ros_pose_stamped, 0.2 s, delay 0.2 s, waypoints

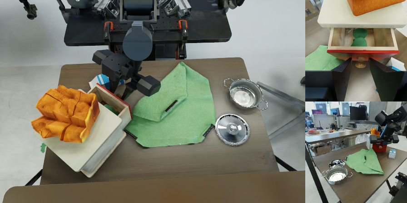R 508 -58 75, 50 -37 -78, -59 -81 0, 33. Camera 776 36 563, -45 0 -89, 0 100 0
pose: {position: {x: 0.5076, y: -0.0578, z: 0.0753}, orientation: {x: 0.898, y: -0.293, z: 0.311, w: 0.104}}
gripper: {position: 0.0333}

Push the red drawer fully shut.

pose: {position: {x: 0.5397, y: -0.0797, z: 0.0693}, orientation: {x: 0.881, y: -0.288, z: 0.356, w: 0.120}}
gripper: {position: 0.0352}
